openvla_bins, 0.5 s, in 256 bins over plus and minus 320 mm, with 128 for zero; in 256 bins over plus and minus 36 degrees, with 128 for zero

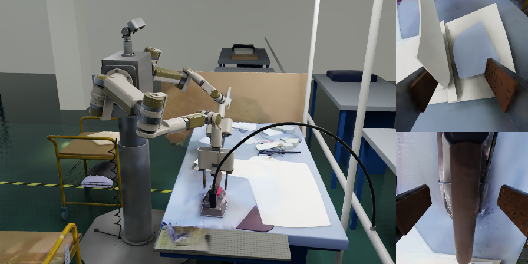R 75 230 1631, 0 94 34, -98 -7 19, 84. L 102 88 2099, -14 90 -41, -89 7 45, 55. Camera 869, 0 -94 -34

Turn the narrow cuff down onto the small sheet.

128 128 128 128 128 128 255 125 130 134 127 142 121 171
